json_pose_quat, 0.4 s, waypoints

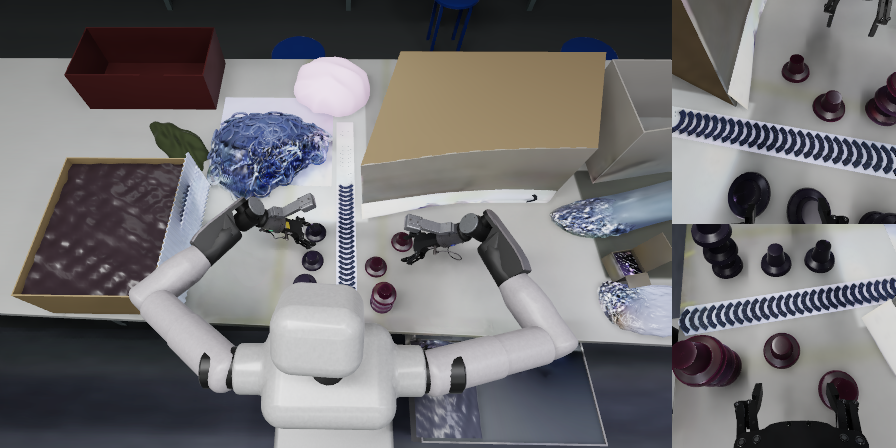R 408 -227 158, 10 60 -80, 99 -16 0, 70. L 466 88 135, 15 -59 -80, -97 -24 0, 70. Camera -112 -23 1326, 46 2 -89, 2 -100 -1
{"right": {"position": [0.408, -0.227, 0.158], "rotation": [0.207, -0.723, -0.613, -0.242], "gripper": 0.070}, "left": {"position": [0.466, 0.088, 0.135], "rotation": [0.196, 0.747, -0.583, 0.251], "gripper": 0.070}}

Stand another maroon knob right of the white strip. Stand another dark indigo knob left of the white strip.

{"right": {"position": [0.297, -0.183, 0.168], "rotation": [0.243, -0.616, -0.720, -0.206]}, "left": {"position": [0.324, 0.115, 0.176], "rotation": [0.229, 0.654, -0.687, 0.219]}}
